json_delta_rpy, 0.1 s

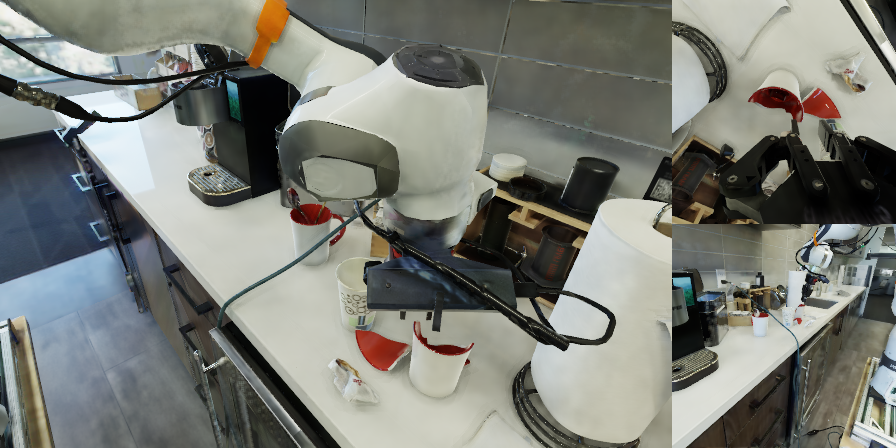R 569 -351 158, 22 10 -97, -71 69 -9, 31. Camera 233 -585 548, 53 65 -54, 78 -62 2

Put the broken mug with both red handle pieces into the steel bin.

{"arm": {"position": {"x": 1.7, "y": 0.7, "z": -11.2}, "rotation": {"roll": 0.1, "pitch": 0.1, "yaw": 0.2}}}
